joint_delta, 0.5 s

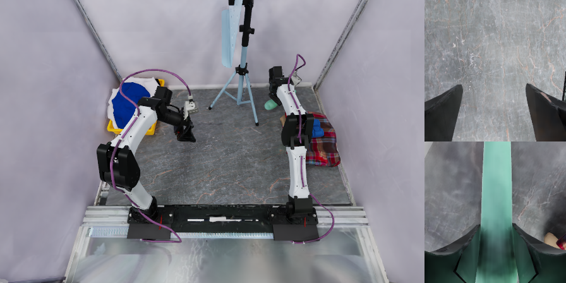R joints 4 149 141 -53 29 51, 594 -317 67, 45 -45 -77, -79 -61 -11, 39. L joints -13 96 85 -60 49 52, 314 118 196, 3 -79 -61, -97 -18 19, 80. Camera -168 1 957, 49 4 -87, 1 -100 -4

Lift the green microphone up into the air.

R484283314557344353461 L488484477530492565488
